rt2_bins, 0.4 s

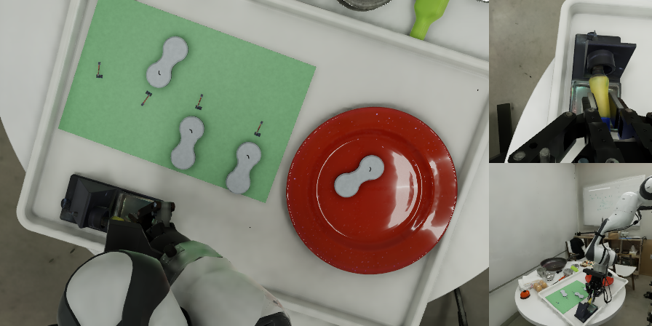R 512 139 67, 11 55 -83, 98 -21 -1, 18. Camera 725 -34 855, -15 2 -99, 2 -100 -3

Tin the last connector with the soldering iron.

0 128 128 129 123 130 128 255
